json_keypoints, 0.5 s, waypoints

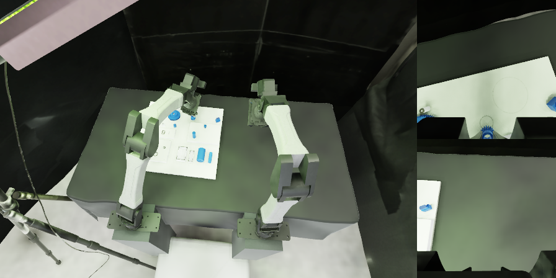R 379 -213 151, 50 1 -87, 0 -100 -1, 40. L 489 67 52, 47 -17 -87, -31 -95 2, 12. Camera -170 -43 932, 52 3 -86, 6 -100 1
{"right": {"points": [319.1, -214.1, 255.4, 378.9, -183.4, 151.6, 379.0, -243.1, 151.2]}, "left": {"points": [432.4, 87.6, 155.8, 483.8, 51.9, 52.1, 493.7, 82.8, 51.5]}}

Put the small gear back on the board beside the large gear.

{"right": {"points": [318.3, -214.6, 254.6, 378.0, -183.5, 150.9, 378.6, -243.0, 150.4]}, "left": {"points": [429.3, 84.7, 149.2, 493.3, 56.1, 51.3, 498.7, 75.3, 51.3]}}
